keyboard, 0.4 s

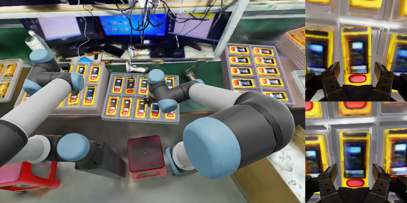R 15 860 437, 0 100 0, 99 0 -11, 62. L -474 791 491, 0 100 0, 99 0 11, 62. Camera 925, 0 88 48, 100 0 0

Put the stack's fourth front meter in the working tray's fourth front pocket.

R> f3 x1 L> f3 s1
